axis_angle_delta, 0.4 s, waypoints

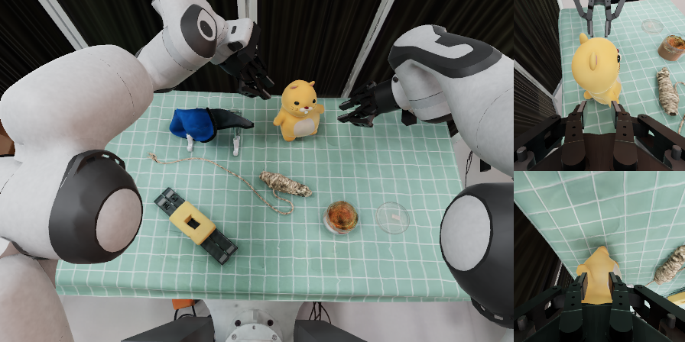R 656 -244 128, 13 61 -78, -98 18 -2, 30. L 698 -25 172, -12 -63 -77, -98 18 0, 34. Camera 199 -15 845, 36 1 -93, 2 -100 0

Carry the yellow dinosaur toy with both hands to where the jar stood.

right position: 1.2 3.4 0.9; rotation: 0.77 0.64 0.01 2.2
left position: 0.0 0.0 0.0; rotation: -0.99 -0.15 -0.02 0.1; gripper: 3.4
